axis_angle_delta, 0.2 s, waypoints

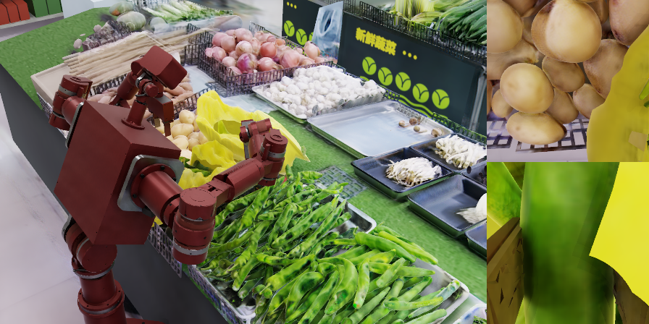R 578 152 156, 54 56 -63, -29 -58 -76, 28. L 339 406 186, 2 -1 -100, -2 -100 1, 74. Camera -503 -1267 1295, 49 67 -56, 81 -59 0

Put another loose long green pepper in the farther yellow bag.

right position: 0.0 0.1 -0.9; rotation: 0.17 -0.98 -0.05 0.1; gripper: 2.1
left position: 0.0 0.0 0.0
